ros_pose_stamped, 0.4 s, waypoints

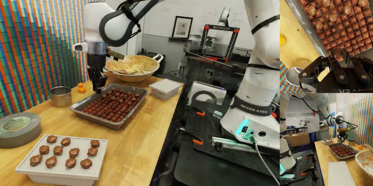R 610 160 104, 0 0 -100, -92 40 0, 24. Camera 194 665 417, 34 -83 -44, -90 -42 11
pose: {position: {x: 0.6102, y: 0.1598, z: 0.1041}, orientation: {x: -0.548, y: 0.836, z: -0.001, w: 0.001}}
gripper: {position: 0.0236}

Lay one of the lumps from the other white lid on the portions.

pose: {position: {x: 0.6317, y: 0.1272, z: 0.0433}, orientation: {x: -0.550, y: 0.835, z: 0.001, w: -0.001}}
gripper: {position: 0.0232}
